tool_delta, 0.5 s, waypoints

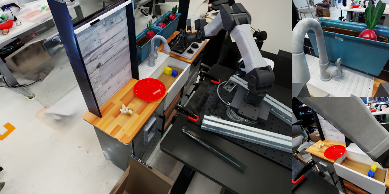R 174 666 1038, -96 27 11, 12 2 99, 35. Camera 880, 0 74 68, 100 0 0

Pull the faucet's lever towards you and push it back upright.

R512496607508509499500
